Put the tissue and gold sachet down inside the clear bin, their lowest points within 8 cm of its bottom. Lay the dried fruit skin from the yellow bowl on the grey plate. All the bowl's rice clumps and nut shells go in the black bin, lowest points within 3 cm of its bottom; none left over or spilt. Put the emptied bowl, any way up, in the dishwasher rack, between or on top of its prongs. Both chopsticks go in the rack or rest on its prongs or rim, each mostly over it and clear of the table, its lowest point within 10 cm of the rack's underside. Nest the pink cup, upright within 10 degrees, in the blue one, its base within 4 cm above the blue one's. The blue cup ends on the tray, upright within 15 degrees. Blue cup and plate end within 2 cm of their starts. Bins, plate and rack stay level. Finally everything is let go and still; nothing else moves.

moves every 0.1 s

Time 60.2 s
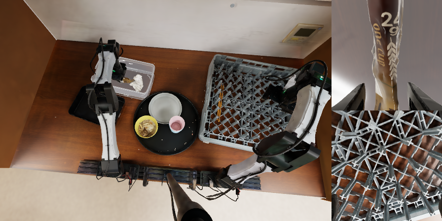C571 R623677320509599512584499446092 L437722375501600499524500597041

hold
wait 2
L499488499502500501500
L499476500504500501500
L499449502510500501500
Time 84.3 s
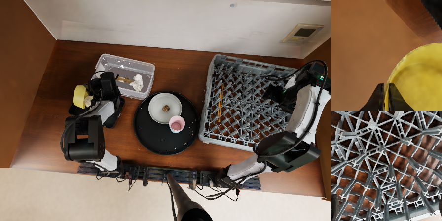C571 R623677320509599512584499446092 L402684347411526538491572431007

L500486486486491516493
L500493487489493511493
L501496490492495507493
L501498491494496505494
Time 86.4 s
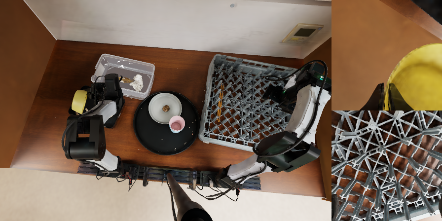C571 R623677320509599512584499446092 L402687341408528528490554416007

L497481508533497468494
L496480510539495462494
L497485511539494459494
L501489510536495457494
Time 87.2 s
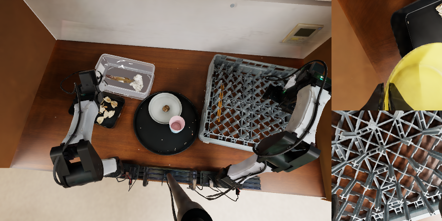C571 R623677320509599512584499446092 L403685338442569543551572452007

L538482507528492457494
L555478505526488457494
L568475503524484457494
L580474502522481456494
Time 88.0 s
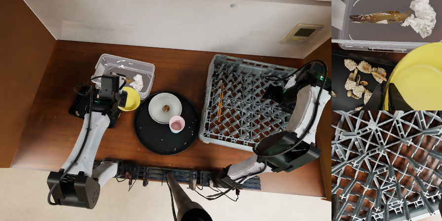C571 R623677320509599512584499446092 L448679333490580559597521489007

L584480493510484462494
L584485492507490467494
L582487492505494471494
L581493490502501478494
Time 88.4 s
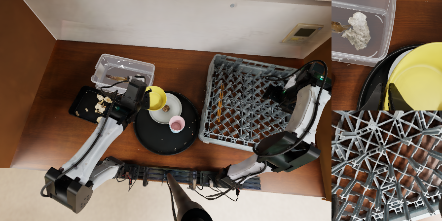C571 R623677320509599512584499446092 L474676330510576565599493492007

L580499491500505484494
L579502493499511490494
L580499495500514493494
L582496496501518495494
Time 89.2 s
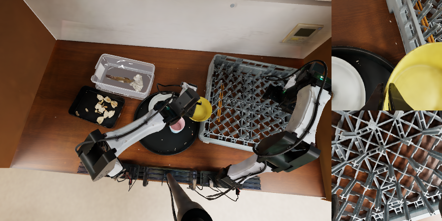C571 R623677320509599512584499446092 L532683323543575551587481454007

L589499489501527497494
L580499490500525497494
L572498490500523497494
L556496492500518498494
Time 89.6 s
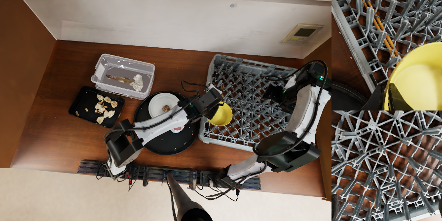C571 R623677320509599512584499446092 L555685321553574540575480437007

L543496492500515498494
L527495495500510498494
L515494497500507498494
L509494498500504498494
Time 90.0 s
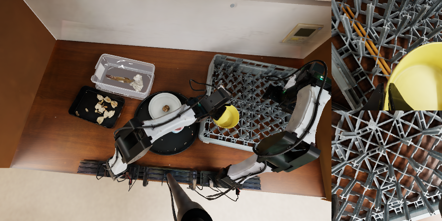C571 R623677320509599512584499446092 L564686320558574534568480429007

L508494499500503498494
L507494499
L507494499
L506495499
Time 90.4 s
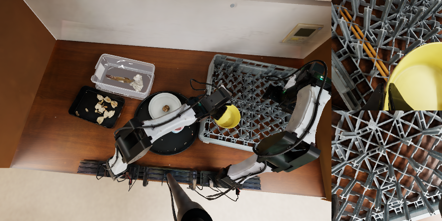C571 R623677320509599512584499446092 L565685320559574534567480428007

L504498499
L502500499
hold
hold
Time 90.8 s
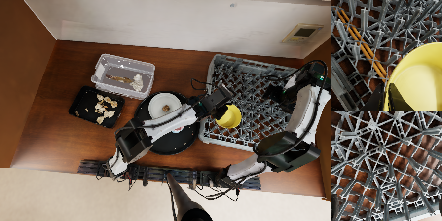C571 R623677320509599512584499446092 L566684319560573533566479427007

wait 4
L499508497
L499517494499500500494
L497527492
L493537489497499501494
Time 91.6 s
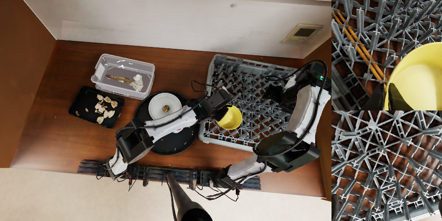C571 R623677320509599512584499446092 L567687318562572533564479426007

L492533491497499501494
L492527494497499502494
L494517496498499501494
L495513497
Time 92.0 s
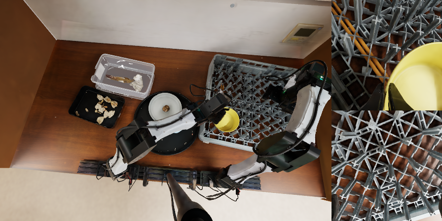C571 R623677320509599512584499446092 L567692317562572533564478426007

L494512497498499502494
L494511497497499502494
L495510497498499502494
L495510498498499501494
L495510498498499502494
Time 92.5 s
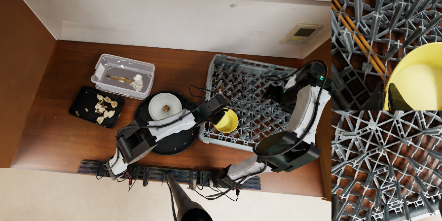C571 R623677320509599512584499446092 L566694316561573532564478427007

L497506499
hold
hold
hold
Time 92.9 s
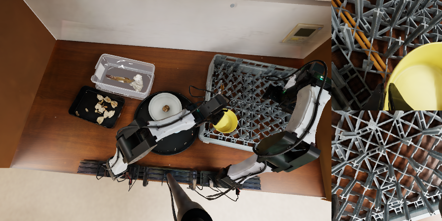C571 R623677320509599512584499446092 L566695316561573532565478427007

hold
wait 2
L499501500500499500523
L499501500500499500524
L499501500500500500517
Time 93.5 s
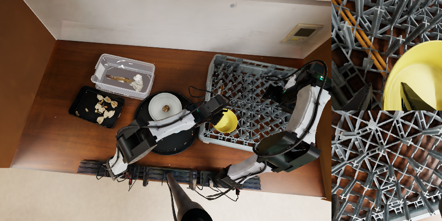C571 R623677320509599512584499446092 L565695316560573532565478428028

hold
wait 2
L500488502
L499478503
L495462503501500499508
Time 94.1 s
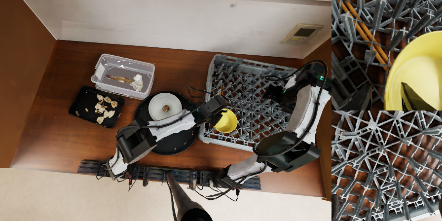C571 R623677320509599512584499446092 L564697315557577530566479428031

L496443504502500496508
L490439500503500494519
L487436496505500492515
L482445492504500492523
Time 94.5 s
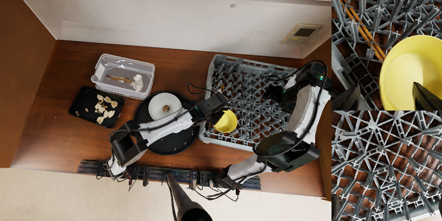C571 R623677320509599512584499446092 L560685313558576530566478428055

L476460489503500495516
L473474486501500498523
L473479485501500499516
L476478487501500498518
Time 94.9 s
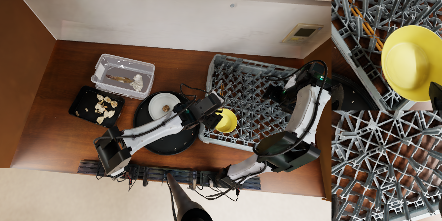C571 R623677320509599512584499446092 L553679309559575530565478427084

L478477489501499497511
L485481494501499497506
L491486497
L495489499
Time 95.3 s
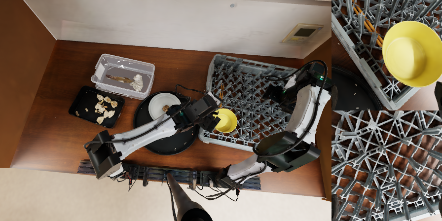C571 R623677320509599512584499446092 L549676307560574531565478427092

L496490500
L496490500
L497490501
L498492500
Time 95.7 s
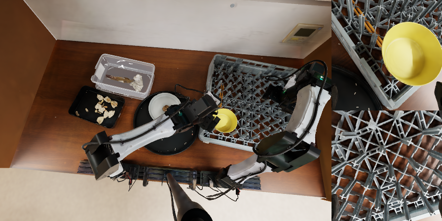C571 R623677320509599512584499446092 L548674307561573531565477427092

L499496500
hold
hold
hold
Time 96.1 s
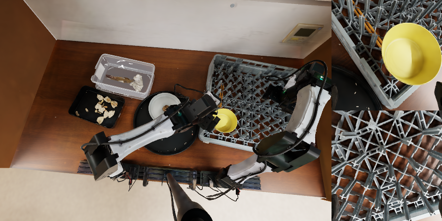C571 R623677320509599512584499446092 L548674306561573531565477428092

hold
hold
hold
hold
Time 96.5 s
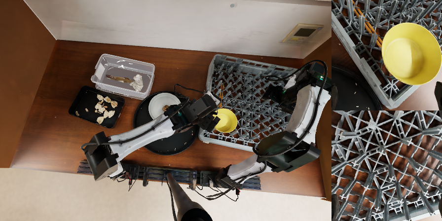C571 R623677320509599512584499446092 L548674306561573531565477428092

hold
hold
hold
hold
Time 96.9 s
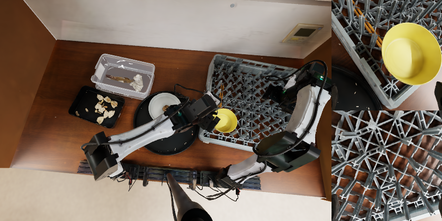C571 R623677320509599512584499446092 L548674306561573531565477428092

hold
hold
hold
hold
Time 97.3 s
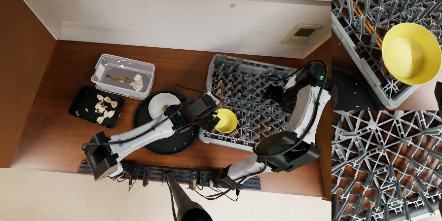C571 R623677320509599512584499446092 L548674306561573531565477428092

done
